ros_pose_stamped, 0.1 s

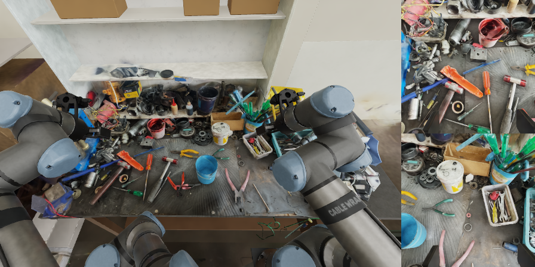R 417 -280 392, 47 12 -87, 23 -97 -1, 88. L 370 370 421, 47 1 -88, 2 -100 0, 87. Camera -42 -29 923, 65 2 -76, 1 -100 -2
right_pose: {position: {x: 0.4171, y: -0.2802, z: 0.3921}, orientation: {x: -0.962, y: -0.112, z: -0.249, w: 0.033}}
right_gripper: {position: 0.0876}
left_pose: {position: {x: 0.3705, y: 0.3697, z: 0.4210}, orientation: {x: -0.970, y: -0.009, z: -0.245, w: 0.003}}
left_gripper: {position: 0.0869}

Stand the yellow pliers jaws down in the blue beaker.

right_pose: {position: {x: 0.4559, y: -0.1918, z: 0.3394}, orientation: {x: -0.939, y: -0.237, z: -0.241, w: 0.060}}
left_gripper: {position: 0.0876}
